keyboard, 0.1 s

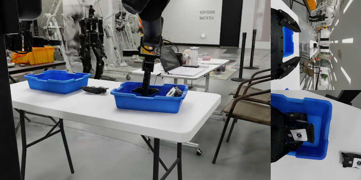R 45 337 1242, -12 99 0, 14 2 99, 49. L -418 117 1459, 51 11 85, 86 0 -52, 103. Camera 382, 0 25 97, 100 0 0

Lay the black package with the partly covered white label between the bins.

R> a7 r18 w2 e1 x19
